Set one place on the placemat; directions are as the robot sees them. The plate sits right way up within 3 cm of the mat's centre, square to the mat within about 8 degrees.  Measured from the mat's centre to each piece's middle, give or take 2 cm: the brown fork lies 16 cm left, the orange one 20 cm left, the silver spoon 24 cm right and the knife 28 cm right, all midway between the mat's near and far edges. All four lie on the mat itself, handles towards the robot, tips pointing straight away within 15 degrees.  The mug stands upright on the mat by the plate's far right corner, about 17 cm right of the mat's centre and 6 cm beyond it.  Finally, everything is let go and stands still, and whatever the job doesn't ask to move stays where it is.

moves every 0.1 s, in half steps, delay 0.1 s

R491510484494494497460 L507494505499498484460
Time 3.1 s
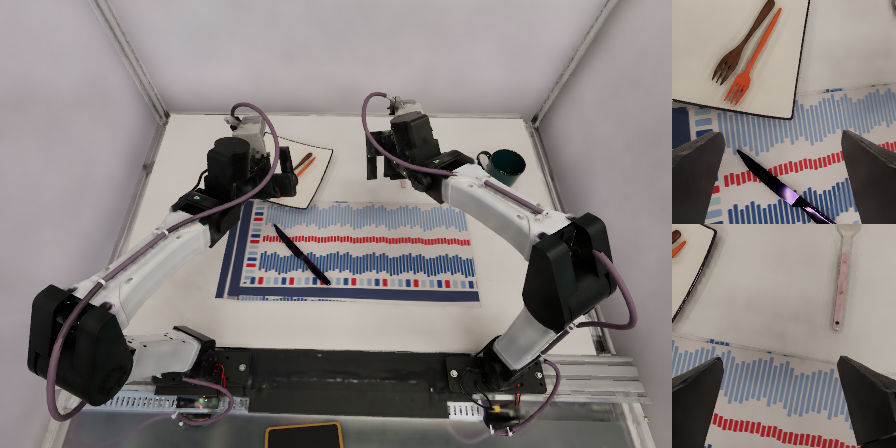C560 R528671387485559579599505516085 L465666373527552581596477482085

R481518470489490492460 L513488508500496465460
R460532442478480486466 L505492517498490443460
R437540420471470483493 L496494524498484422479
R413546397465460480500 L478498533497476404483
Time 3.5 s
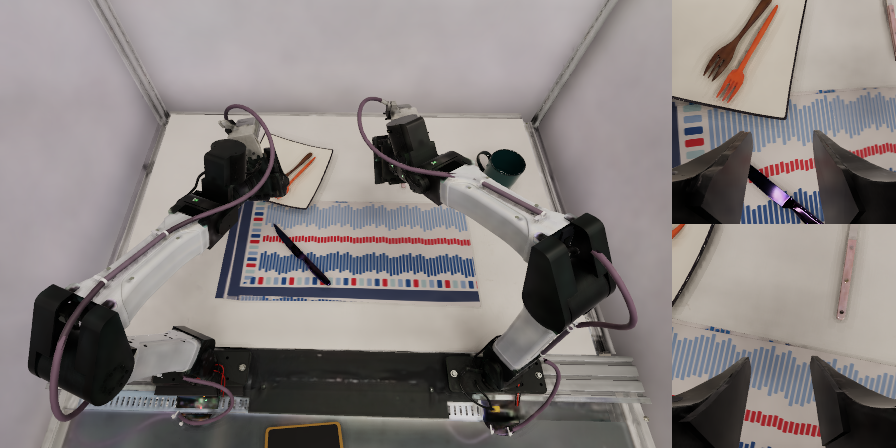C560 R524675381483566573598502521041 L464670374530551581592462490034

R399544386463456477500 L469498537499470392492
R389534384463454479500 L458502539500468386500
R385532382463454479500 L454504541502468387500
R386532386463456479500 L450514540503470395500
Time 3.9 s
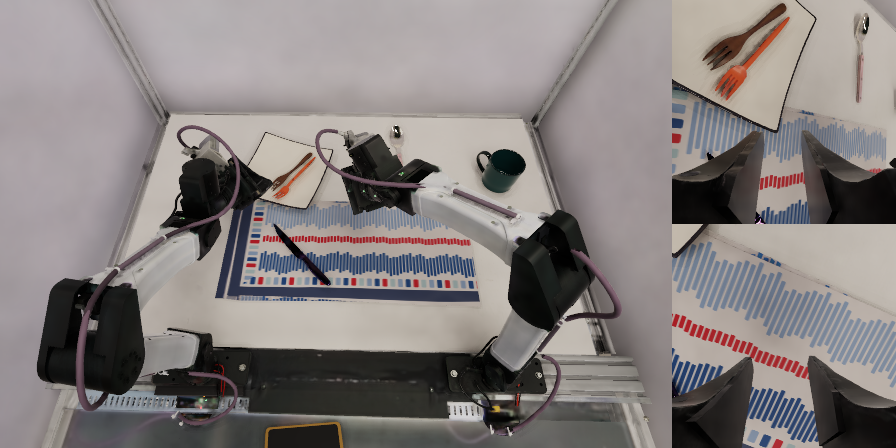C560 R507683364476580555590498543041 L453680378532543584565425513027

R391534385463456479500 L447520537506472401500
R393538395469458482500 L454540528504476421500
R397540404472460485500 L462558520501480437500
R417536428480470488500 L480546511501488460500
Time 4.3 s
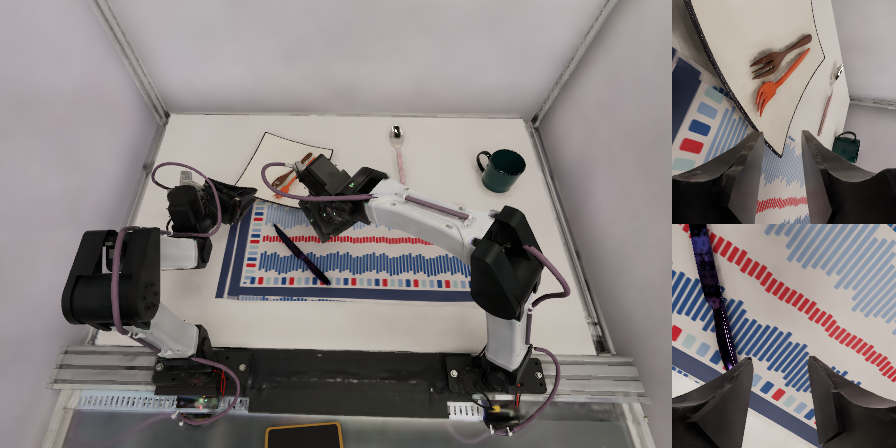C560 R489690348473590536579499561041 L443697381531541586528410532027

R434532451487476494500 L491532506500494476500
R465516480494490497500 L497502506506498489500
R486502499500500498500 L499488508509500497500
R493490507 L499486506508502499500
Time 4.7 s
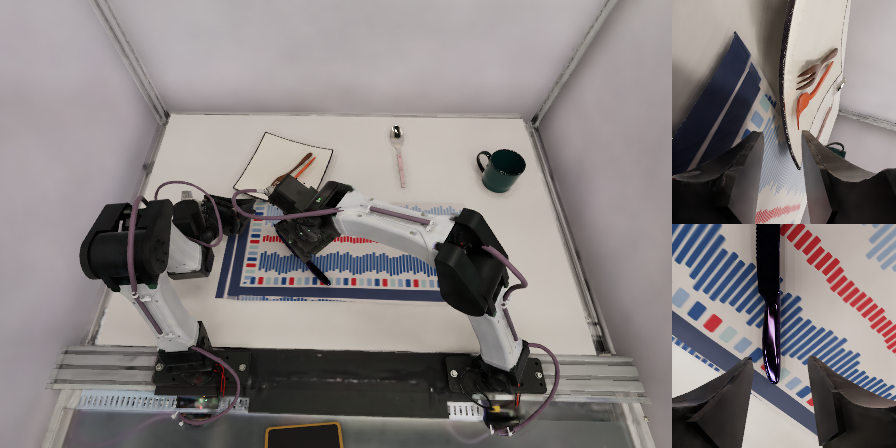C560 R482696342474593528574500567041 L442704380531542585520409537027

R492484509 L499488504508502499500
R493486507 L499488504506502499500
R495488507 L499488504506502499500
R495488505 L499488504506502499500
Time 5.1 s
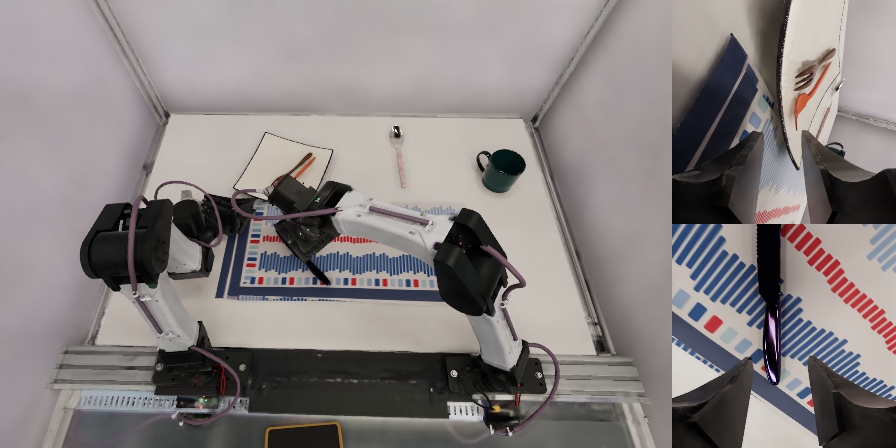C560 R482696342474592528574500567041 L442704381531541586520409537027

R495488505 L499488504506502499500
R495490505 L499488504506502499500
R497494504 L500492502
L502496500
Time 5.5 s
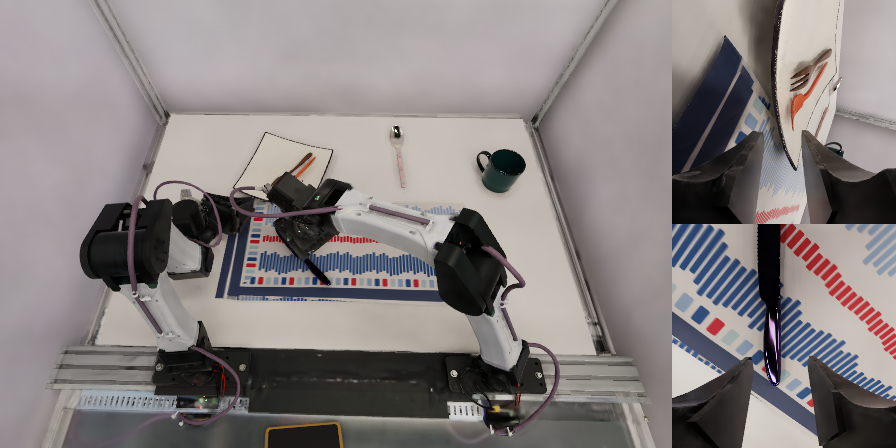C560 R481694344474592529574500567041 L442702381531539587520408535027

hold
hold
hold
hold
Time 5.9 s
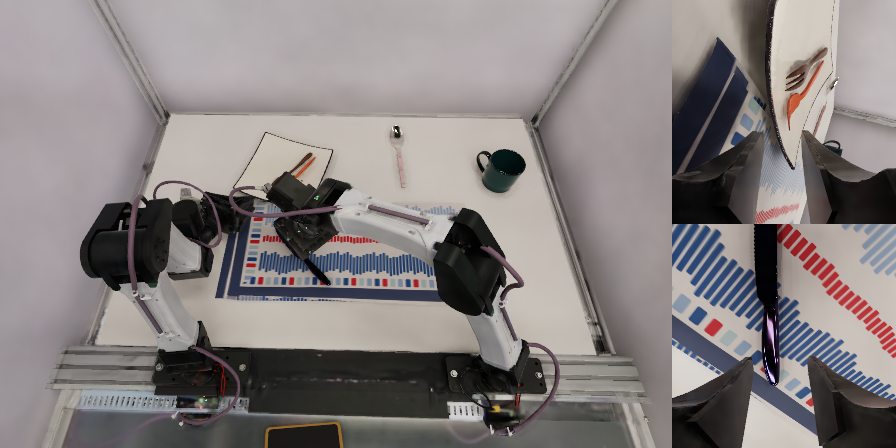C560 R481694343475592529575499567041 L442702381532538587520408534027

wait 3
R488504500501502506500 L500504510502494498500
R476510500503504509500 L498506522507490495500
R472530499504504511500 L502518525505490495500
R470552499504502509500 L501522527505492497500
R484574497 L503516529504494499500
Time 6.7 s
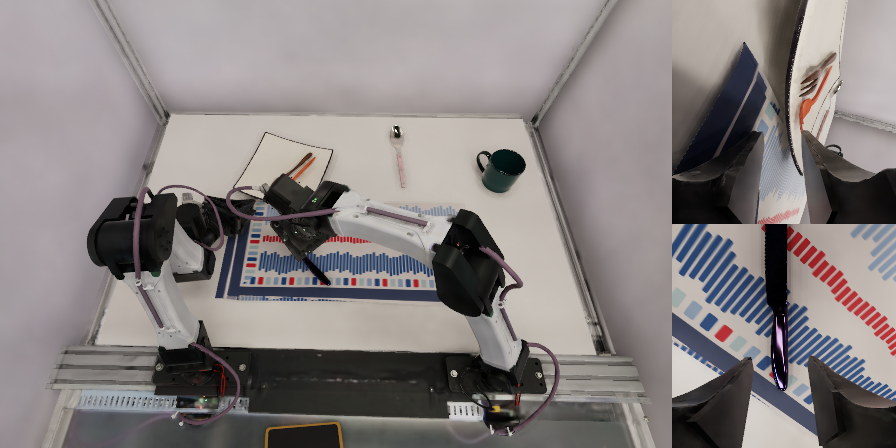C560 R478695343472591531575501566041 L442706381530539587517408536026

R499586496500500498500 L505516531502496500500
R507580495497500495500 L506522534
R509566496497500495500 L508528534493494503500
R509552497497500495500 L509530538491494504500
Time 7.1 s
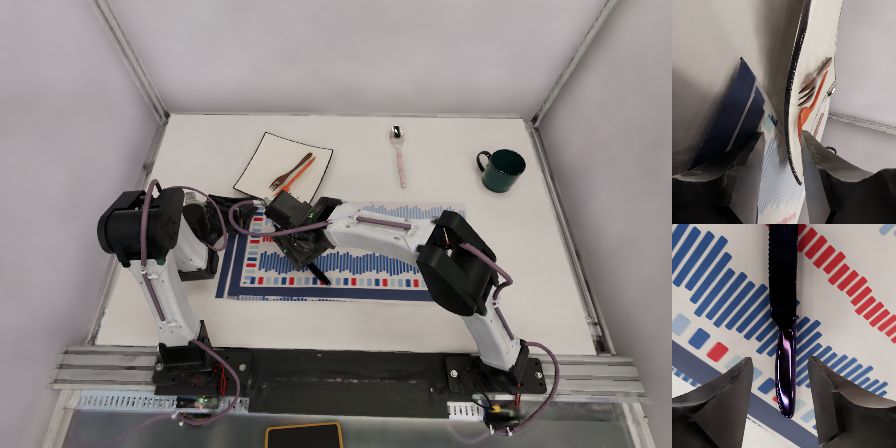C560 R478707342474592530575500566041 L443707386531535588515406532026

R511544494 L511532541489494504500
R511542494497500495500 L511532541489496504500
R511544494 L511532541489496504500
R511544494497500495500 L509530530489496504500
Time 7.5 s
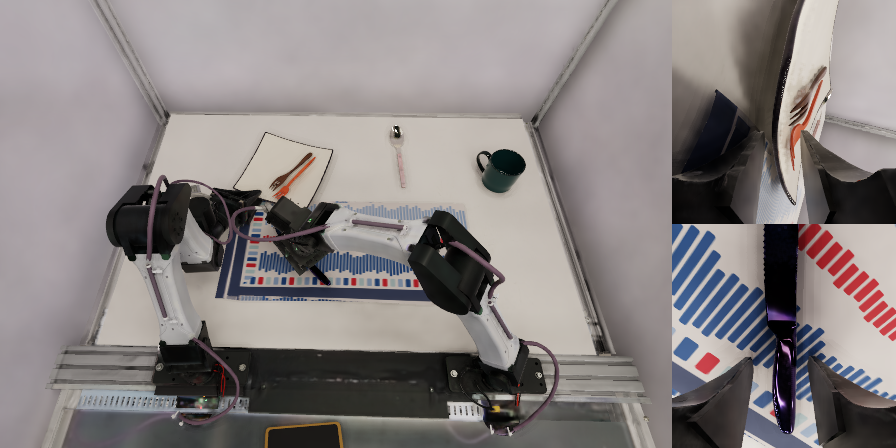C560 R479710341475592529575500566041 L445707392531534589515406531025

R511548494495500493500 L506528523489498506500
R514548492495500493500 L504522513489498506475
R514550492495500493500 L503518509489498506475
R514550492495500493460 L501510506491498504484
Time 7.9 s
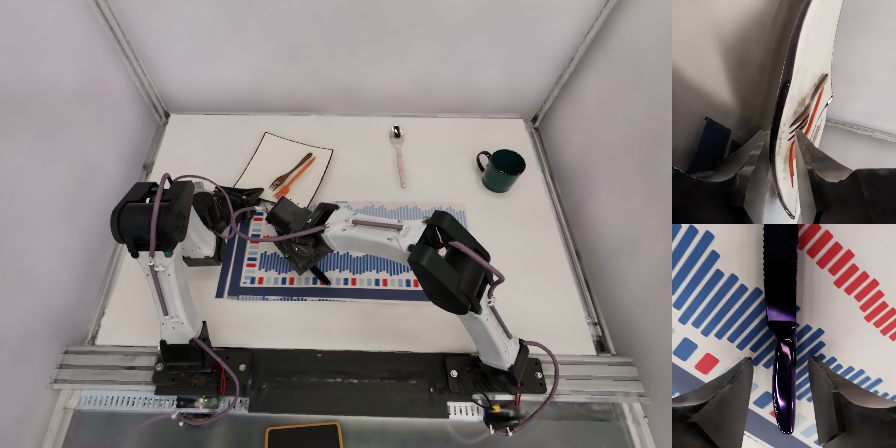C560 R479710341475592529575500566041 L446708394531535588515406532012

R514550492495500493460 L501504506493498505494
R518552489494500491471 L501494508495498503494
R521554485492500490484 L502482511502498502494
R525544484492500488484 L503462509510500500494
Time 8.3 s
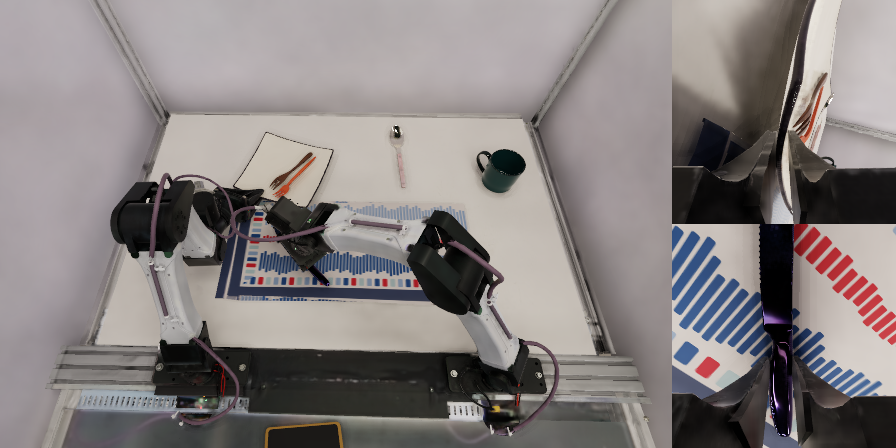C560 R478710342475592530575499566017 L446708394531535589515406532007

R528534483490500488484 L503442509521502496494
R530506481492500488490 L501430506526502492494
R532478481492500488490 L504426503528502491500
R529450487494500491490 L502426500522502492500
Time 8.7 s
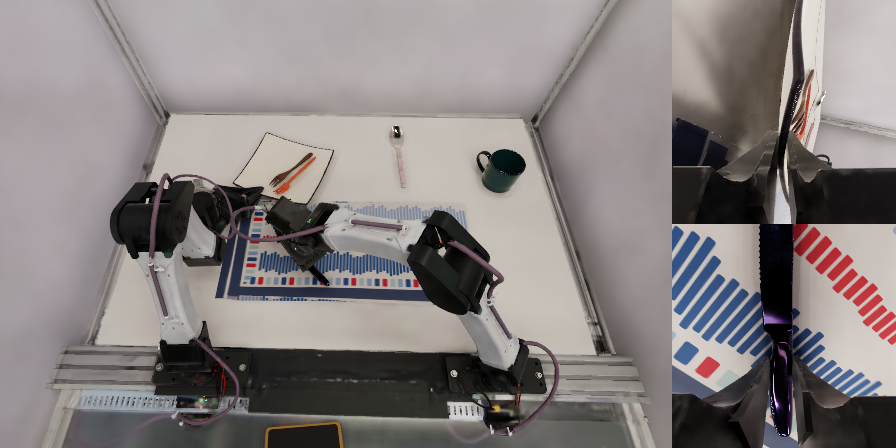C560 R479710342475592530575499566017 L446705393532531590514405528005

R520420491497500495490 L503418505520502491500
R506412503501500504490 L502410511523502496497
R494412509506500509490 L503402515525500498497
R494428509506498511490 L503406519527500499497
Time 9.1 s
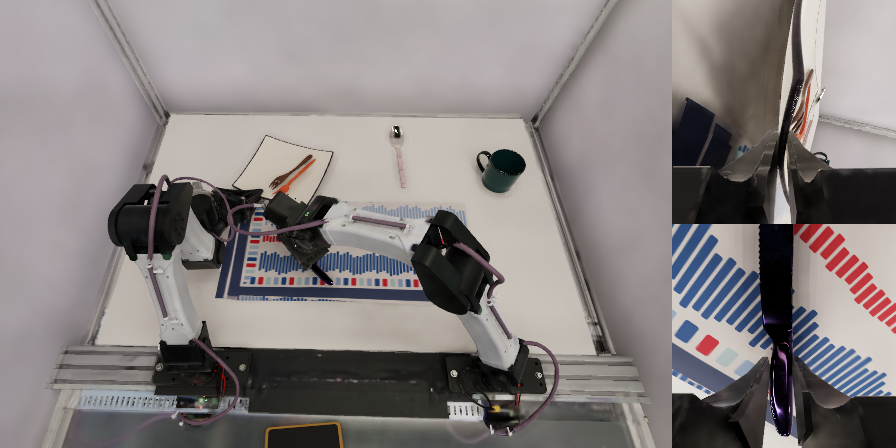C560 R480705341479594527575498566017 L446705392532532589513405529005

R497440508506496511490 L502408521529500499497
R497448506506496511490 L502410523531500499497
R499452506504498511490 L502410523531500499497
R499452506504498509490 L502410523531500499497
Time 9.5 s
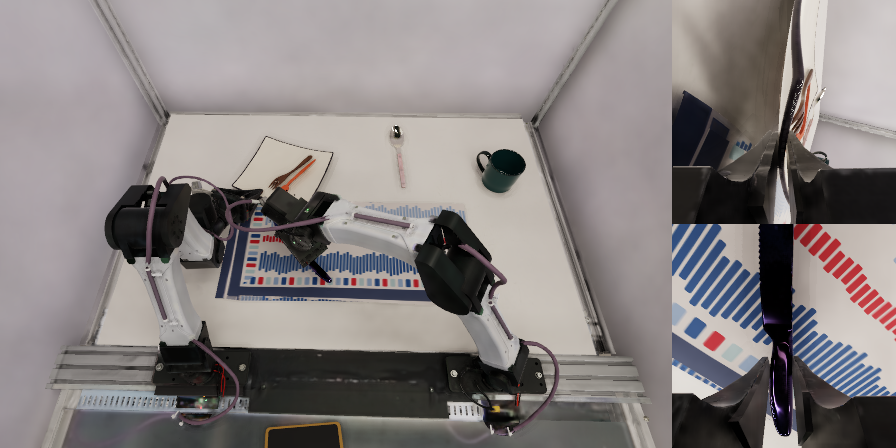C560 R480703341478594528575498566017 L446705391532533589513406530005

R499452506504498509490 L502410523531500499497
R499452506504498509490 L502412523531500499497
R497456506504496509490 L502418521531500499496
R495466505504496509490 L503430519527500499496
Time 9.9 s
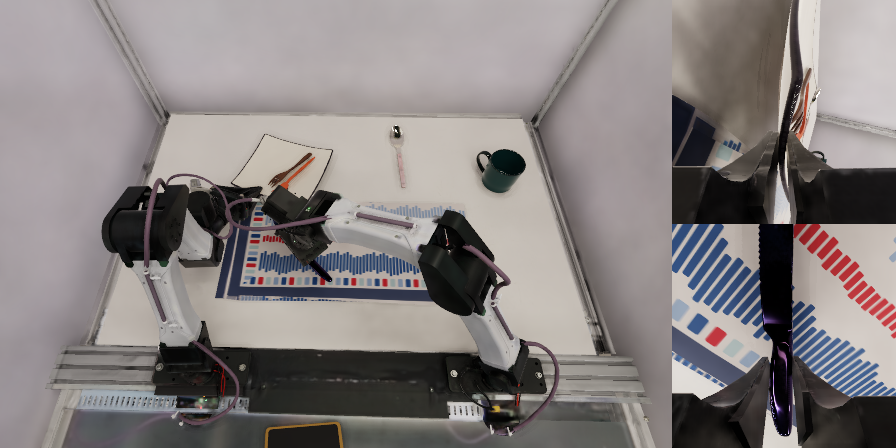C560 R480699341476593529575499566017 L446700392532530590513405527005

R496484501 L501448516523500498496
L499462514516500499496
R500514500 L500470512514500499496
R500514502 L500474510513500498496
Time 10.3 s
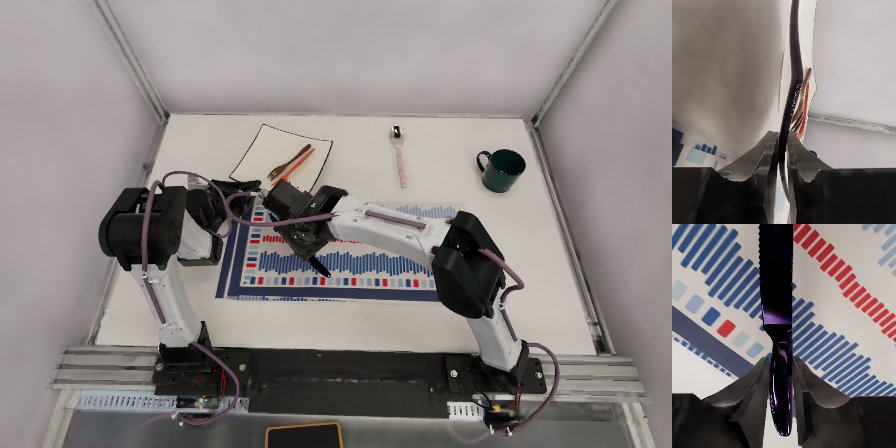C560 R479695341473592530574500567017 L446697393532526591513403522005

R500514502 L500476510511500498496
R500514502 L500476510511500498496
R500514502 L501478508511500498496
R502514502 L501482504509500497496
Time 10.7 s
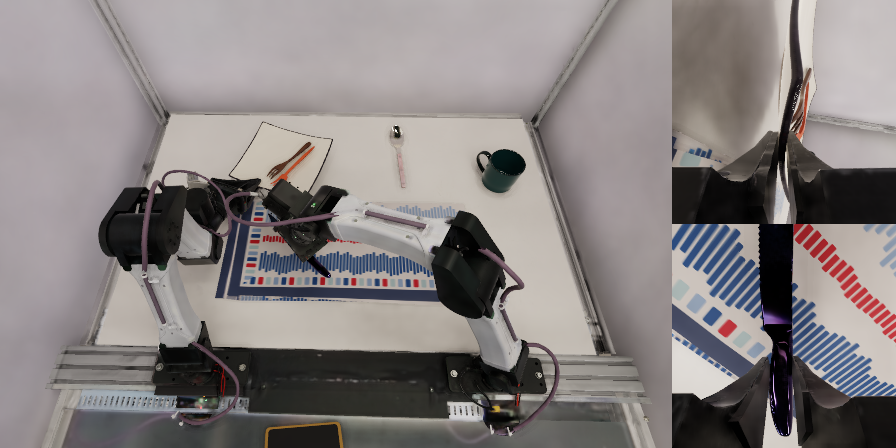C560 R479695341472591530574500568017 L446695394532524592513403521005

R502514500 L502484502508500499496
R504514499 L502486502508500499496
R504514499 L500486502508500499496
R505514497 L500486502508500499496
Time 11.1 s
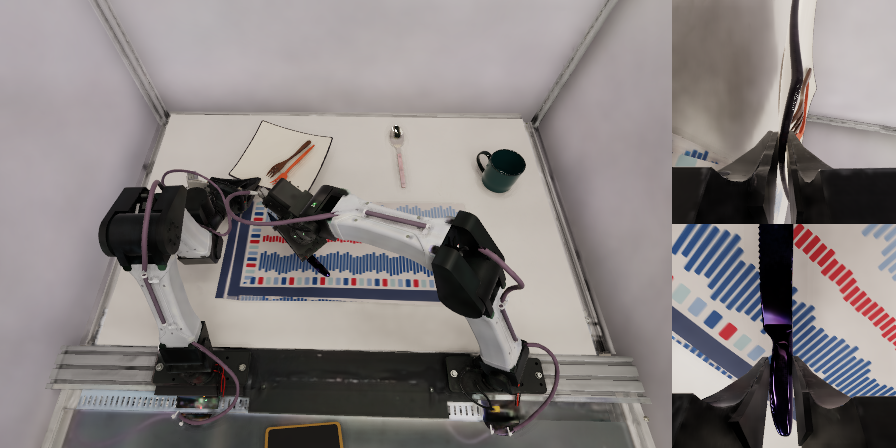C560 R478695342472591530574501567017 L446695394532524592512403521005

R505514497 L500486502508500501496
R505512497 L502486502508500501496
R505508497 L500486502508500501496
L500486502508500501496
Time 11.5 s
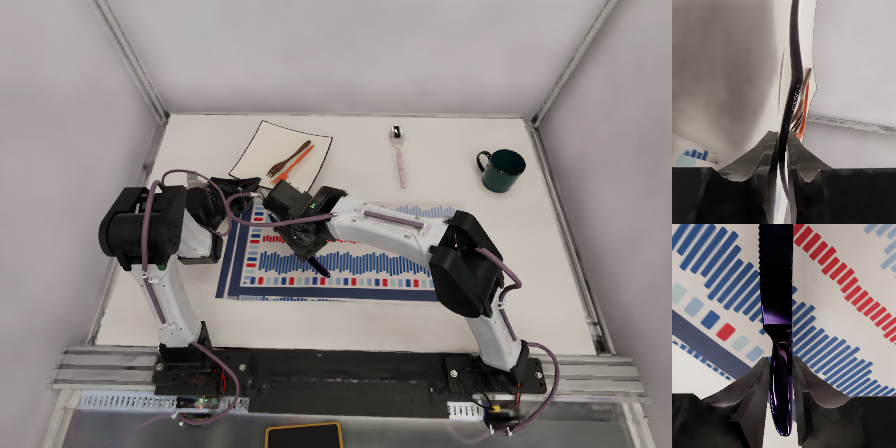C560 R479697341473592529574500567017 L446695394532524592512403521005

L498486502508500501496
L500486502508500501496
L500486502508500501496
R509496508502508502490 L502486502508500501496
R520494516504516503490 L500486502508500501496
R554492518505524505490 L500486502508500501496
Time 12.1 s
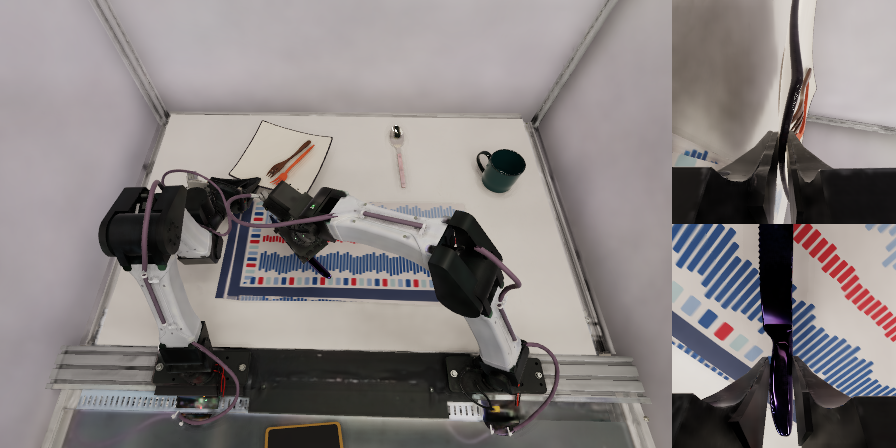C560 R479698341474592529574500567017 L446695394532524592512403521005

R580484518507532507490 L498486502508500501496
R619470515509538508490 L500486502508500501496
R635448518512542510490 L502486500508502501496
R643442520514544511490 L517488497506510501496
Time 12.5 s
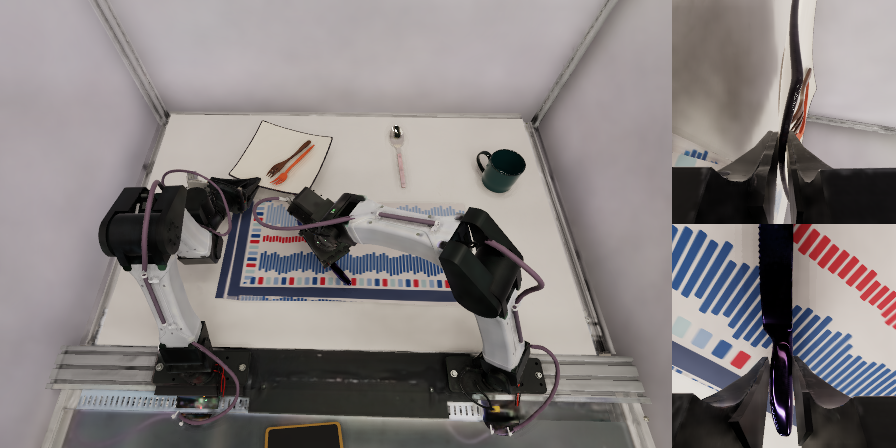C560 R498703341482594529584499555017 L446695394532524592512403521005

R651452517515544509490 L527490495506516501496
R654466511511542506490 L543494496504528501496
R659478506508538503490 L555498498504536501496
R654480503506534503490 L573502503502550500496
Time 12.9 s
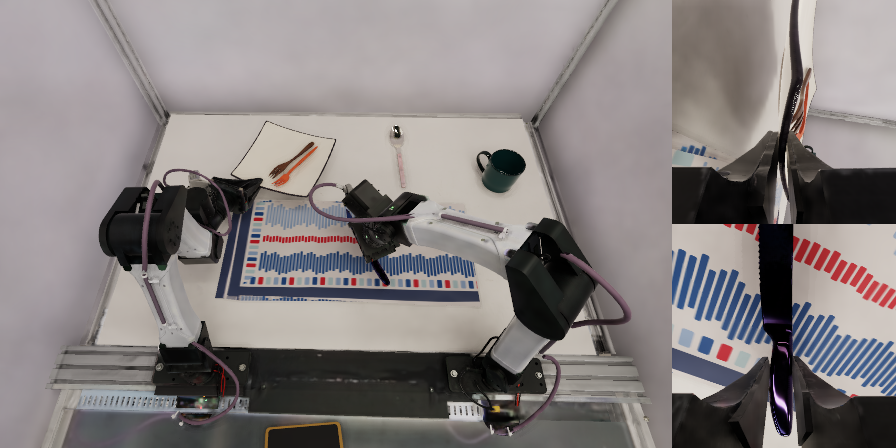C560 R524700341488593534593499536017 L449695394538523590513403519005

R648480502505526505490 L583510503500558502496
R646482502505524505490 L589516492494566501496
R644484501505524505490 L593526478490572500496
R640488511509526506490 L589534457484576499496
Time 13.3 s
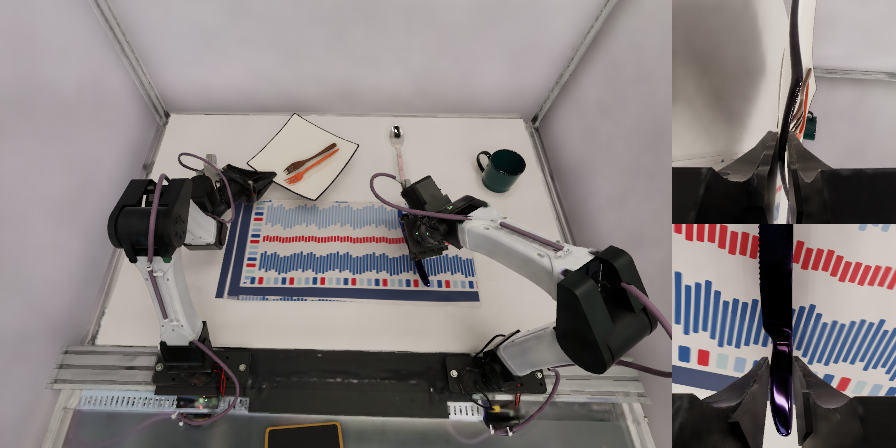C560 R549699341494593537599500516017 L460692397560518578517402509005

R635492516511526504490 L585540444480578498496
R610510520514522502490 L576542426478578498496
R589526524516516503490 L568540417476578498496
R550540517512508502490 L558538403474576497496
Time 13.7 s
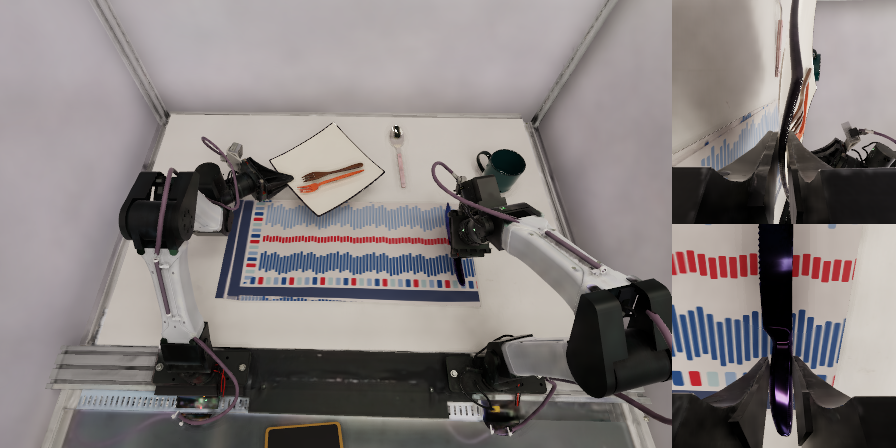C560 R571701342501592539600500496017 L471692392583517553519402501005

R526542513508502501490 L550538391472576499496
R504534513506498501490 L542538378470574499496
R498530510 L536538368468572498496
R495524505504496501490 L527540363464564500496
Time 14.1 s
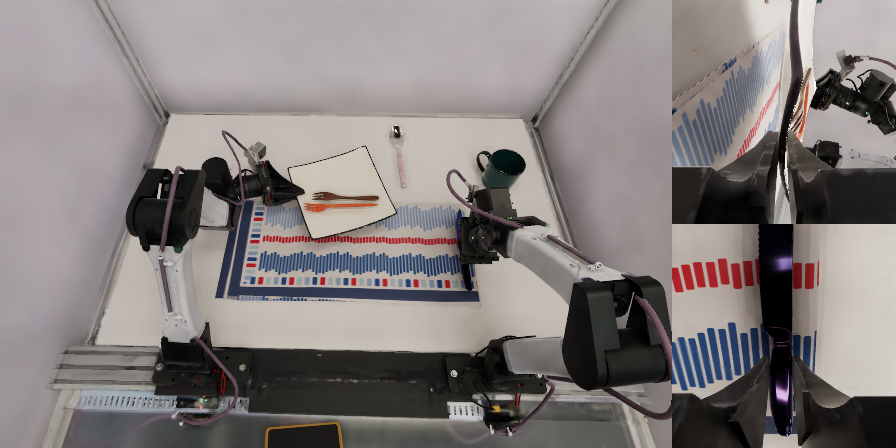C560 R574708342502592540600501494017 L478692381595516527518402494005

R495520503502496500490 L517540361459558501496
R495514503 L509544372455546502496
R498514502500498500490 L503542381449536503496
R498516498498498500514 L500538396448528505496
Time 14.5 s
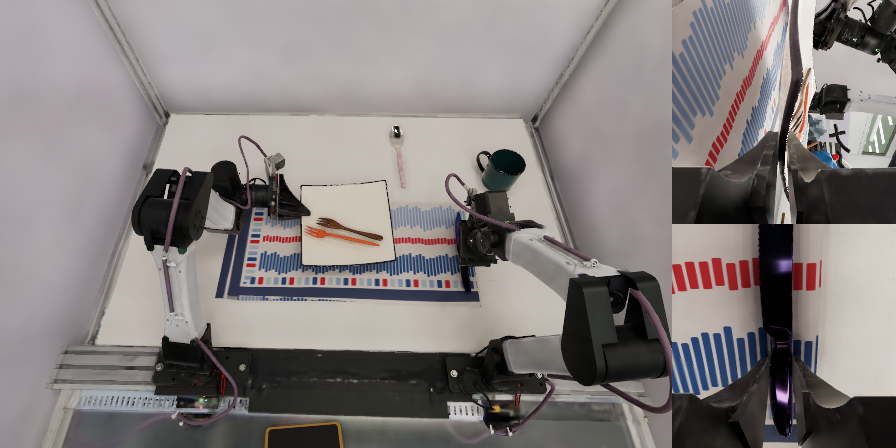C560 R574710342502592540600501494017 L482695365599516501516402489005

R497518495496498501514 L496538408448520507496
R499512484492498501513 L494542420447514511496
R509510471487500496500 L489548423446508517496
R511478461481500494500 L489548425448508519496
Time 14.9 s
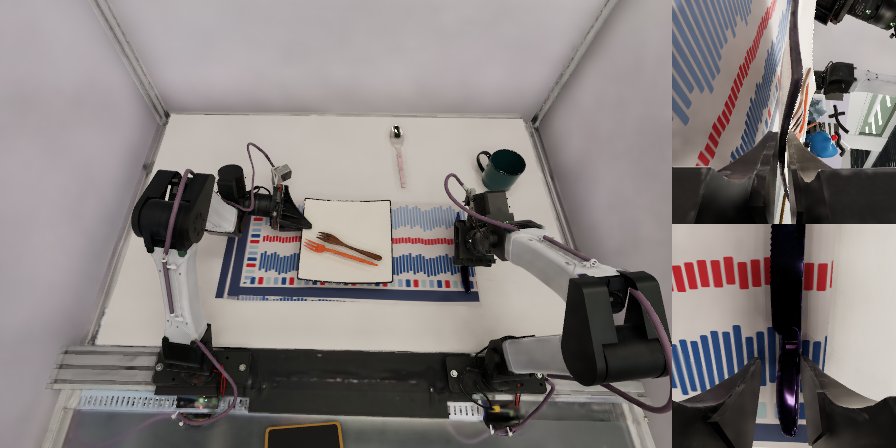C560 R573710342499592540600503495029 L482699360598519495518402491005

R513448451477500492500 L491544427452508520496
R513408464483500493500 L492534432458512519496
R512374492497500493500 L494520434462514518496
R502374537513504494500 L495514436463514514496
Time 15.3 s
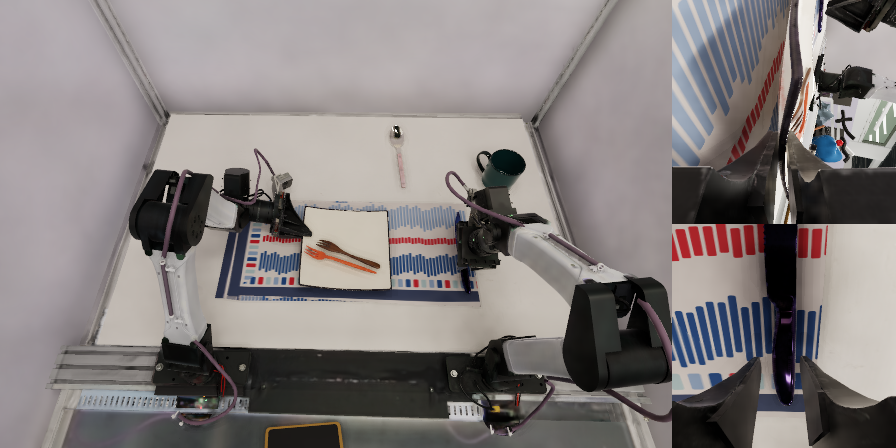C560 R574701339500594534600502495029 L482705360596527495527404493005

R495394562519508493500 L493520436463510514497
R478436589517508495507 L491540435460504517497
R466464612517506495507 L489554437460502519497
R449484635515502497505 L489562437460500521497
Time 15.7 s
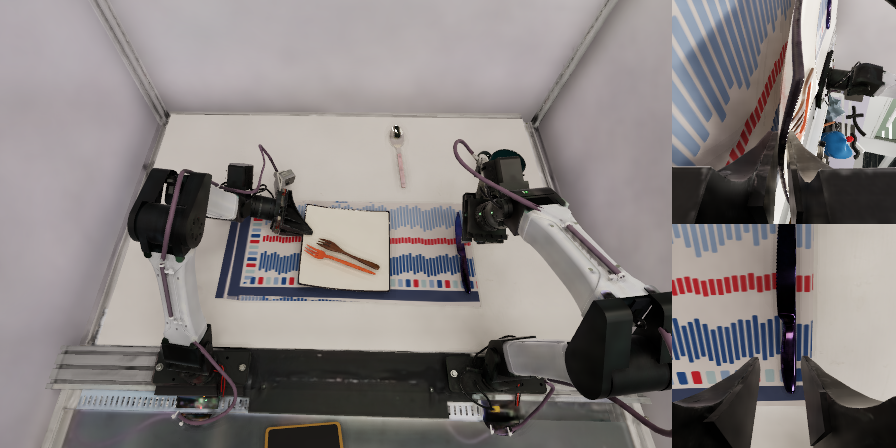C560 R572689350502591542600500493036 L483704360595530494529405490005

R442486652519500497500 L487570439461498524497
R438480662523500498500 L487570437459496523523
R436474665525498498500 L487566437459498523522
R436476663523498498500 L486562432458498521519
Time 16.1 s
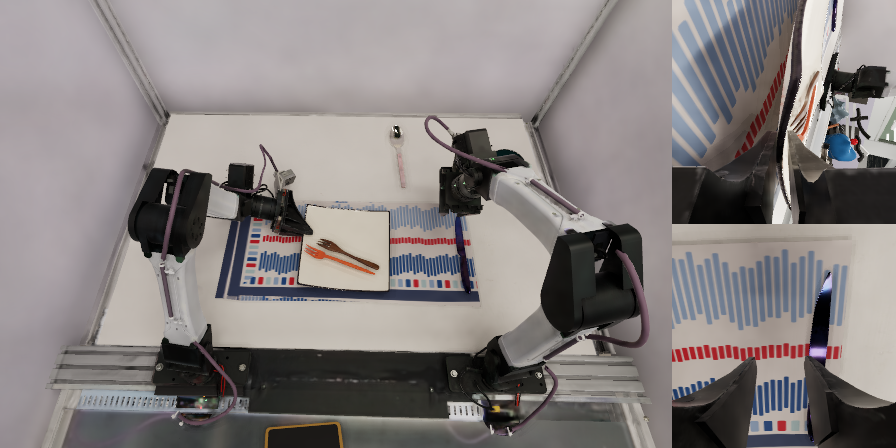C560 R563691372502589546600500496036 L483706361594534496533406488025

R436478661521498498500 L485550426453502514500
R437482659521496498500 L478546419449502513500
R438484655519494495500 L473544414447504511500
R439490648519492495500 L456532405444506508500
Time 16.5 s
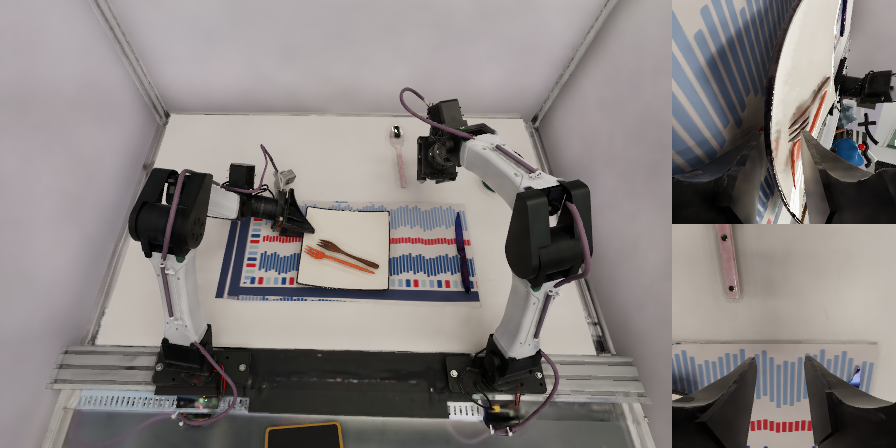C560 R553692396501585553600500499036 L483707361594535497534407487025

R442494640519490493500 L444520394440508504500
R452504607516492493500 L429510400439506501500
R463508583511494494500 L423500411443502502500
R475504546507496497500 L439490420445500502500
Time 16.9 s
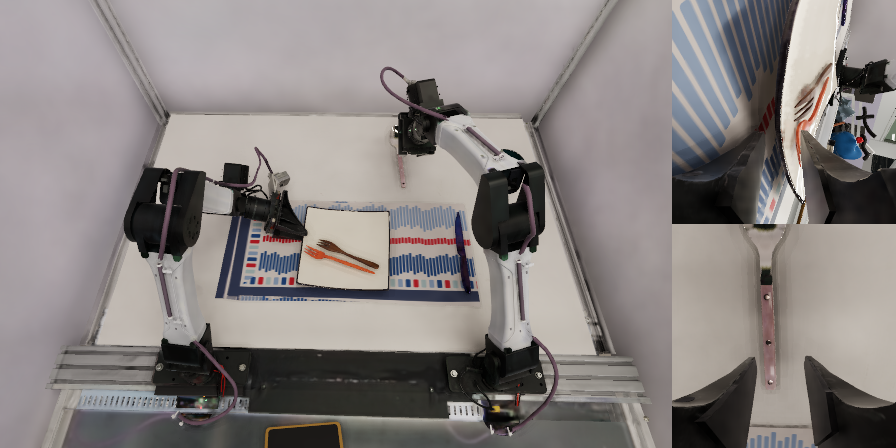C560 R546694415499580560600500502036 L477707360594534494534406489025

R483496525504500501500 L457482425445500500500
R490488508 L479452423445502500500
R491482506 L489422425445502500500
R490480508 L494406442450498505500
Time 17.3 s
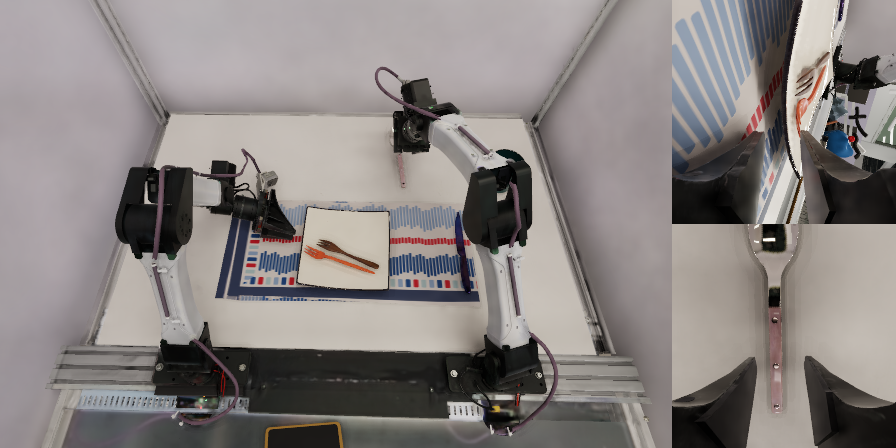C560 R545696419499580560600499502036 L471703359594534494534406494025

R491482506 L495404459454494510500
R493482507 L502448468451480526500
R493486505 L508494469442466540500
R494494501 L516532454429444558500
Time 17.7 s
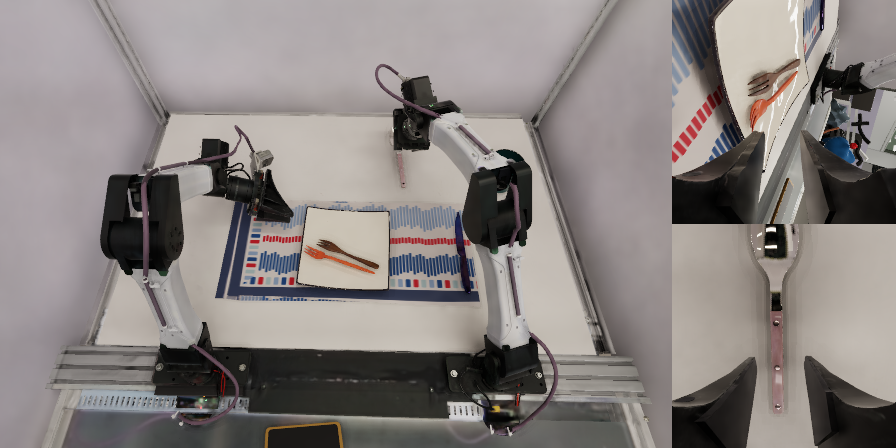C560 R544694420499579561600500502036 L471688365591541503541409492025

R494500499 L523556439419428569500
R496504497 L523566419412416582500
R500504498 L516570411411408590500
R504502501 L505570403414404594500
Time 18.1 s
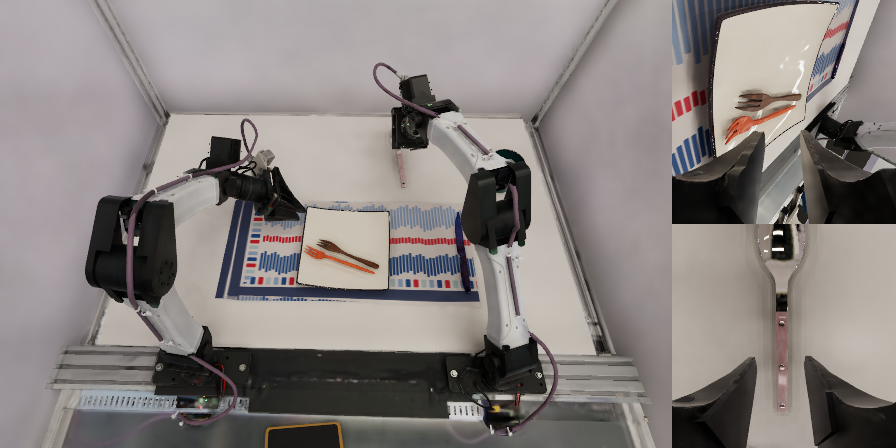C560 R543694419499579561600500503036 L479687364577561519559421517025

R504500501 L492578389411404600500
L482576383411404602500
L473564390416406605500
L474558394422410604500
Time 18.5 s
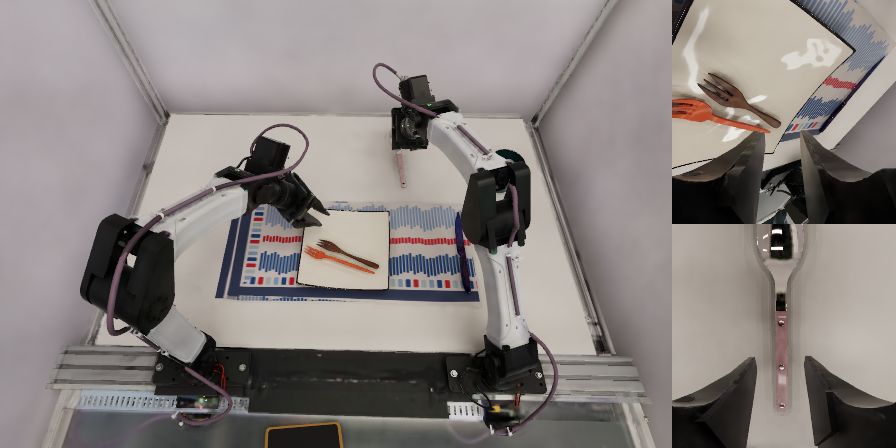C560 R543694419499579561600499502036 L491685359547584528564446554025

L472568393422414606500
L471584399425426598500
L472586410433438590500
L464582420444456575500
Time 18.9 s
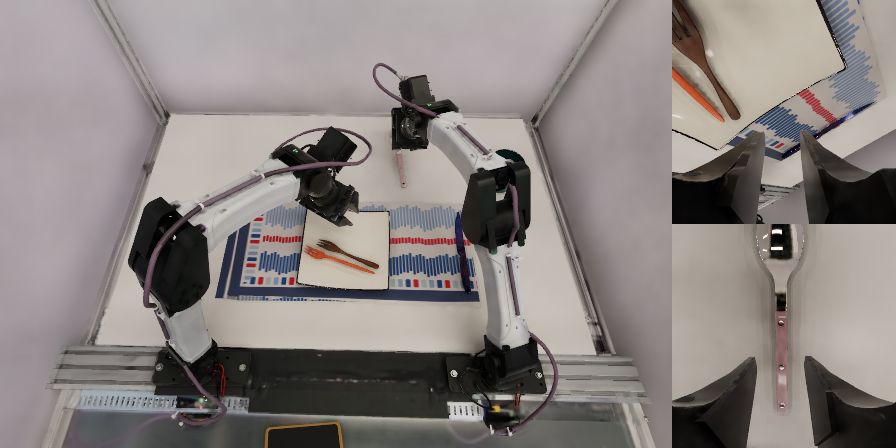C560 R543694419499579561600499502036 L507683357521595523551470580025

L450580428454470563500
L424572427458486555500
L413564431461496548500
L405562430463500548500
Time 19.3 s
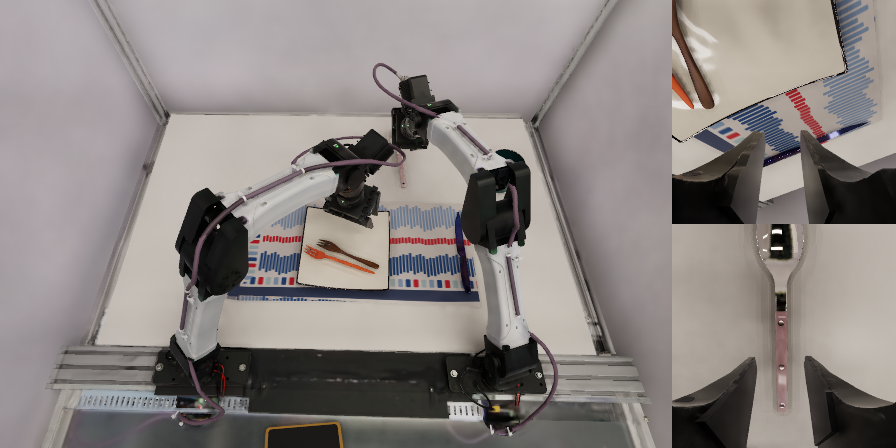C560 R543694419499579561600499502036 L516686357513598518542478588025

L403562428463502548500
L403562428463502548500
L403562428463502548500
L403562428463502548500
L403562428463502548500
L405558428463502546500
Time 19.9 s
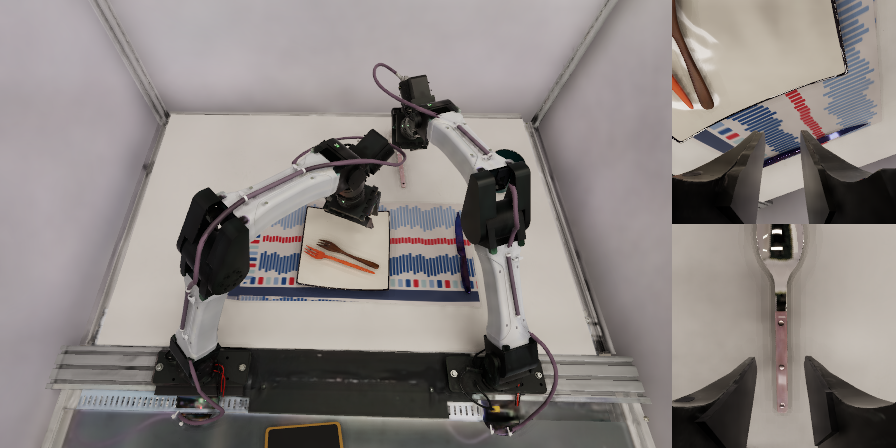C560 R543694419499579561600499502036 L516687357512598517542480588025

L409548431466502543500
L416534436469502537500
L425524442472500532500
L436516448477500528500
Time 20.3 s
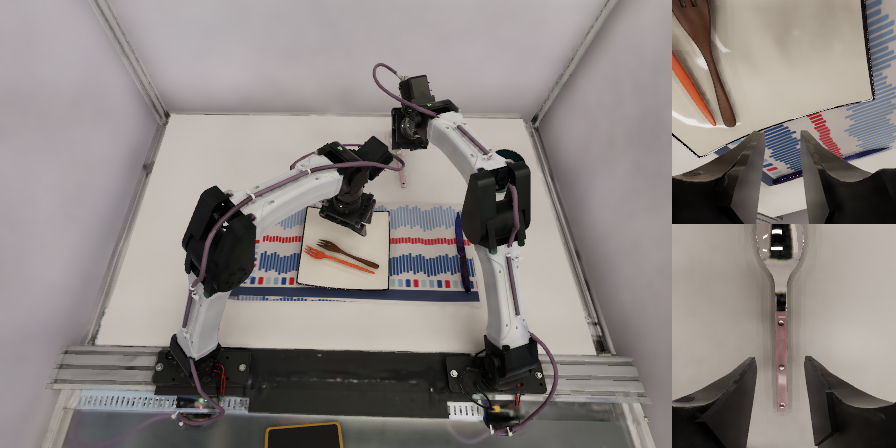C560 R543694419499579561600499502036 L511692354502599511544489589025

L448512452479500525500
L459510458482500519500
L466506463485500516500
L475504471488500512500
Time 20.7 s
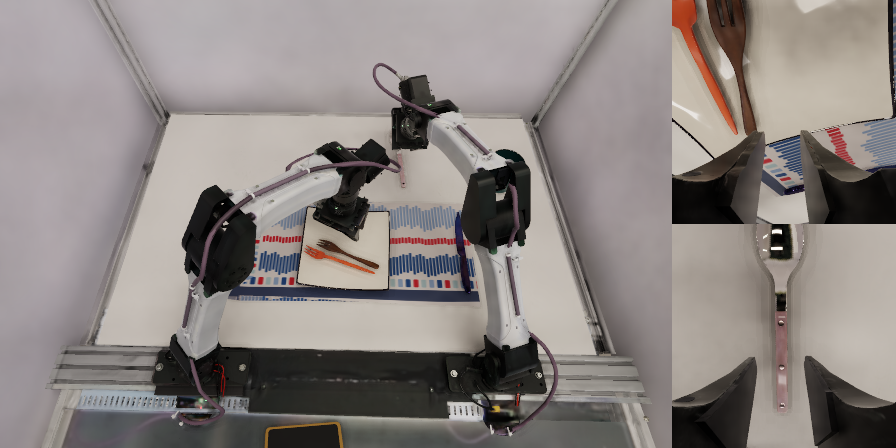C560 R543694419499579561600499502036 L507693352496600506544496590025

L482502478490500508500
L491500484493500505500
L497500491
L503498496
